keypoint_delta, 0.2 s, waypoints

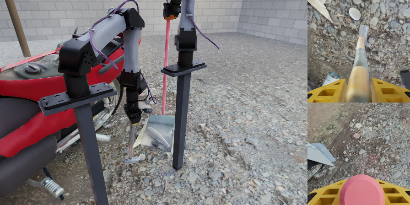R 90 74 1237, -24 67 71, 95 1 31, 23. L -107 531 792, -3 100 9, 44 10 -89, 22. Camera 853, 0 47 88, 100 0 0

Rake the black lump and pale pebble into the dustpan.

R500500500522500507478500493 L513498512514496496547504460
